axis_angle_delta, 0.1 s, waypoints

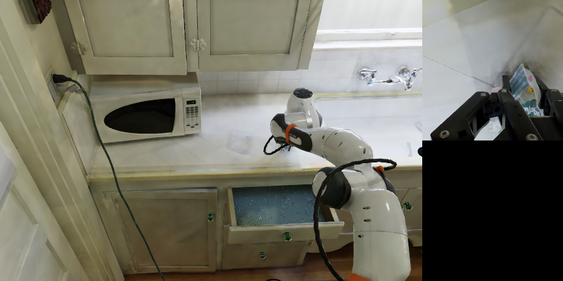R 696 -462 22, 14 -10 -98, 74 67 4, 32. Camera 25 421 1064, 59 -42 -69, -58 -81 0

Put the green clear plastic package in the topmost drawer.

position: -0.2 -0.2 0.5; rotation: 0.08 0.63 -0.77 0.3; gripper: 0.0
